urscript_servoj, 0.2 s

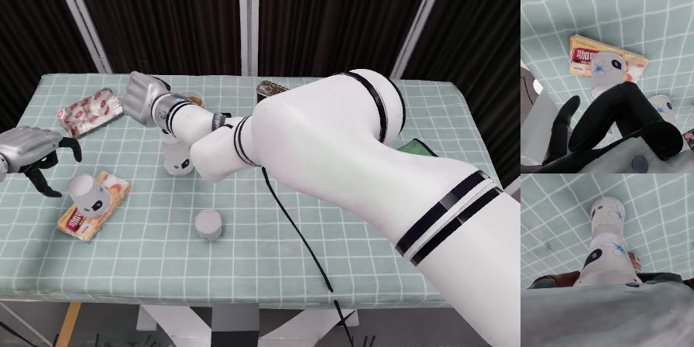R joints 120 -110 -17 -48 -11 29 -50, 512 177 173, 32 -14 -94, 40 92 0, 61, tips -17 90 126, -27 140 144, -26 81 86, -46 82 82, -62 81 71. L joints -24 -61 -16 -94 70 33 13, 390 358 125, -5 -37 -93, 99 -15 0, 75, tips 10 84 132, 23 146 147, 27 81 88, 40 86 67, 56 85 55. Camera 20 -17 707, 56 0 -83, 3 -100 2
servoj([2.0888, -1.9148, -0.2925, -0.8416, -0.1869, 0.4995, -0.8771]) # right
rq_move(96) # right
set_thumb([-0.017, 0.090, 0.126]) # right
set_index([-0.027, 0.140, 0.144]) # right
set_middle([-0.026, 0.081, 0.086]) # right
set_ring([-0.046, 0.082, 0.082]) # right
set_little([-0.062, 0.081, 0.071]) # right
servoj([-0.4192, -1.0601, -0.2848, -1.6469, 1.2290, 0.5809, 0.2258]) # left
rq_move(55) # left
set_thumb([0.010, 0.084, 0.132]) # left
set_index([0.023, 0.146, 0.147]) # left
set_middle([0.027, 0.081, 0.088]) # left
set_ring([0.040, 0.086, 0.067]) # left
set_little([0.056, 0.085, 0.055]) # left

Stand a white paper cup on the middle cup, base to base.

servoj([2.0771, -1.9265, -0.2890, -0.8339, -0.1990, 0.5087, -0.8711]) # right
rq_move(105) # right
set_thumb([-0.017, 0.090, 0.127]) # right
set_index([-0.027, 0.141, 0.144]) # right
servoj([-0.4221, -1.0937, -0.2741, -1.6319, 1.2214, 0.5892, 0.2584]) # left
rq_move(60) # left
set_thumb([0.010, 0.085, 0.132]) # left
